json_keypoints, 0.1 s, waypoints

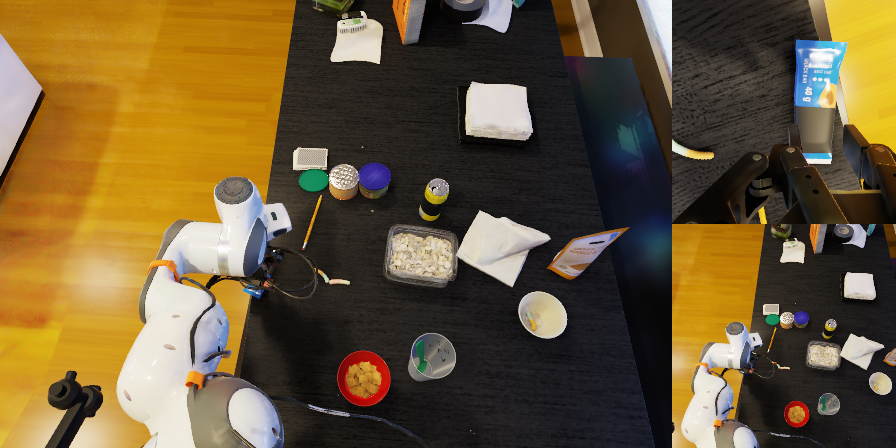R 520 430 98, -1 0 -100, 9 100 0, 36. Camera 170 128 1137, 43 13 -89, 29 -96 0
{"arm": {"points": [520.8, 429.1, 218.3, 517.2, 401.7, 98.2, 522.4, 457.3, 98.4]}}

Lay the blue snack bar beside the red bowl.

{"arm": {"points": [525.3, 434.2, 216.5, 522.6, 404.5, 97.0, 527.8, 460.2, 96.1]}}
